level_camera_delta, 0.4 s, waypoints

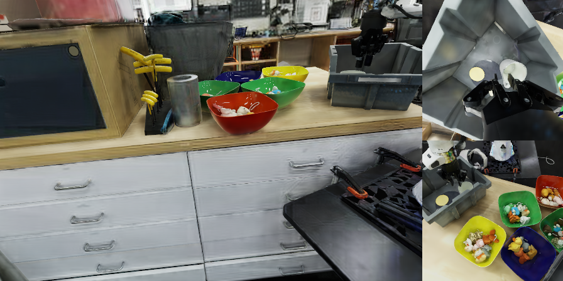R 543 182 825, 1 100 1, -95 1 -31, 35. Camera 312, -4 48 87, 100 8 0

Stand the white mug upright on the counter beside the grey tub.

R499539499500499501501
